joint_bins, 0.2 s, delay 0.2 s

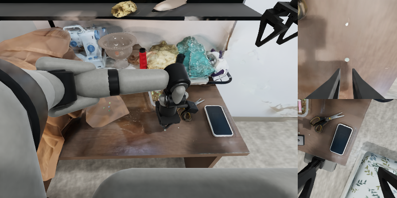R joints -94 57 -62 -83 57 89 -46, 477 -298 339, 13 14 -98, 35 -93 -9, 89. L joints -56 19 -73 -106 39 85 -16, 390 -10 38, 0 1 -100, -98 -20 0, 17. Torso joints 579. Base. Camera 62 58 527, 69 -1 -72, 0 -100 1

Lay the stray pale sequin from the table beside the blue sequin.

128 128 128 128 128 128 128 252 124 127 121 134 139 120 136 49 128 128 128 128
